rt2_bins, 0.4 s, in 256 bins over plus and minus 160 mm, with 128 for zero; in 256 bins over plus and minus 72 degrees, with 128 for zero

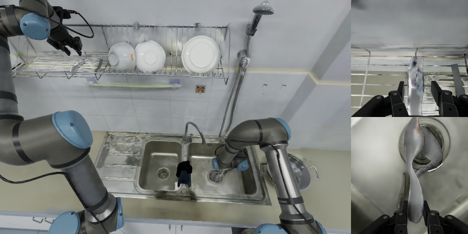R 566 -415 -143, 0 -1 -100, 68 73 -1, 28. L 670 493 729, 38 2 -92, 4 -100 -1, 51. Camera -104 -39 1162, 67 4 -75, 5 -100 0

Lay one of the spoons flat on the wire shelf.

0 128 128 137 128 128 128 255 121 128 132 128 128 128 110
